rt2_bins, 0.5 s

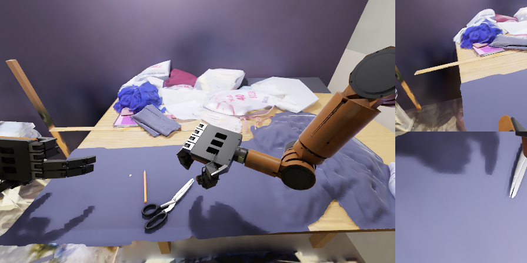R 490 5 134, 5 14 -99, -90 -42 -11, 55, tips -95 -73 150, -106 -128 153, -82 -147 152, -37 -90 43, -19 -109 35. L 545 512 128, 78 1 -63, 32 -86 39, 151, tips -94 46 167, -184 208 114, -160 232 110, -37 91 42, -18 109 35. Base. Camera 92 0 600, 80 -1 -60, -1 -100 0

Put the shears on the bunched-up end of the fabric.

0 75 199 108 128 135 143 165 128 128 128 128 128 128 128 128 128 128 128 128 128 128 128 128 128 128 128 128 128 0 128 128 128 128 128 128 128 128 128 128 128 128 128 128 128 128 128 128
